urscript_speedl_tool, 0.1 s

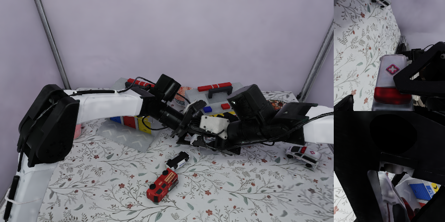R 125 487 459, -50 71 50, 23 -45 87, 48. L 106 493 464, 85 42 -33, 27 -87 -41, 87. Camera 657, -1 64 77, 100 1 0

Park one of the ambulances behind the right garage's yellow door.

speedl(in_tool([0.000, 0.000, 0.000, 0.00, 0.00, 0.00]), a=5) # right
rq_move(245) # right
speedl(in_tool([0.000, 0.000, 0.000, 0.00, 0.00, 0.00]), a=5) # left
rq_move(130) # left
